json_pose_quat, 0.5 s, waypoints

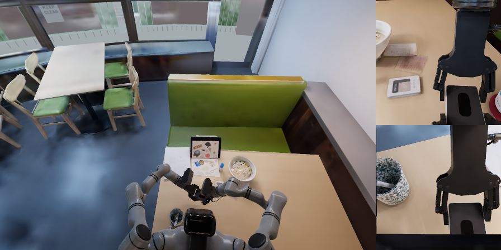R 308 -64 104, 9 33 -94, 96 -29 -1, 65. L 323 -14 106, -16 -69 -71, -97 23 0, 61. Camera -73 56 1288, 65 2 -76, 6 -100 2
{"right": {"position": [0.308, -0.064, 0.104], "rotation": [0.107, -0.791, -0.586, -0.138], "gripper": 0.065}, "left": {"position": [0.323, -0.014, 0.106], "rotation": [0.298, 0.575, -0.724, 0.238], "gripper": 0.061}}

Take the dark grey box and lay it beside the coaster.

{"right": {"position": [0.310, -0.060, 0.104], "rotation": [0.106, -0.790, -0.587, -0.139], "gripper": 0.019}, "left": {"rotation": [0.297, 0.574, -0.725, 0.239], "gripper": 0.021}}
